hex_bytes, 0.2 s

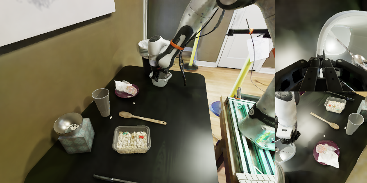R 130 556 880, 11 97 22, 50 -24 83, 4. Camera 641, -2 60 80, 100 4 0

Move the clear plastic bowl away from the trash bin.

80580A7FE800800800FFE
